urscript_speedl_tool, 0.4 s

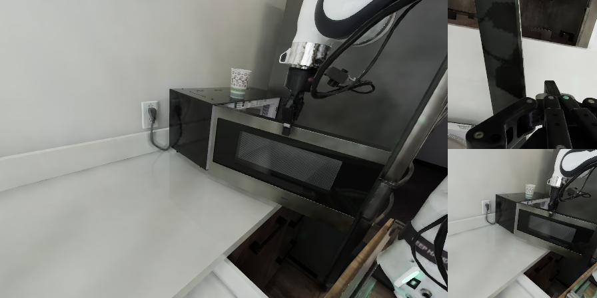R 199 164 519, -1 100 0, -56 -1 -83, 0. Camera 449, 5 42 91, 99 -12 0

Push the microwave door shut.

speedl(in_tool([-0.007, -0.076, -0.001, 0.00, -0.01, -0.01]), a=5)
rq_move(254)
